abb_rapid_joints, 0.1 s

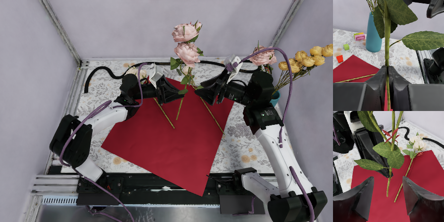R joints 10 60 60 -6 -49 7, 277 -118 370, 50 86 -5, 84 -50 -18, 43. L joints -32 94 59 46 54 -20, 300 -47 297, 6 -99 11, -98 -4 18, 5. Camera -152 -15 950, 49 3 -87, 2 -100 -3
T_ROB_R: MoveAbsJ [10.0,59.9,60.1,-5.6,-49.0,7.1], vmax, fine, tool0;
T_ROB_R: g_MoveTo 42.8;
T_ROB_L: MoveAbsJ [-32.1,94.5,58.7,46.3,54.3,-19.5], vmax, fine, tool0;
T_ROB_L: g_MoveTo 5.0;

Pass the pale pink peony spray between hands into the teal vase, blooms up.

T_ROB_R: MoveAbsJ [10.3,59.9,60.7,-6.0,-48.8,7.2], vmax, fine, tool0;
T_ROB_R: g_MoveTo 43.6;
T_ROB_L: MoveAbsJ [-32.2,94.0,58.1,47.5,54.7,-19.3], vmax, fine, tool0;
T_ROB_L: g_MoveTo 0.0;
